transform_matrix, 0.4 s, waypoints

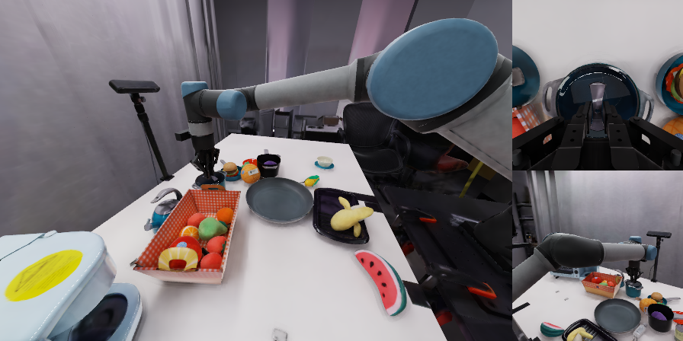R 867 -15 109, 0 1 -100, -16 -99 -1, 15. Camera 532 434 427, 27 -82 -50, -95 -31 0
matrix: 0.988 -0.155 -0.001 0.867 -0.155 -0.988 0.007 -0.015 -0.002 -0.007 -1.000 0.109; gripper: 0.015

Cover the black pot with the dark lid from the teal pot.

matrix: 0.988 -0.157 0.000 0.867 -0.157 -0.988 0.007 -0.015 -0.001 -0.007 -1.000 0.121; gripper: 0.000
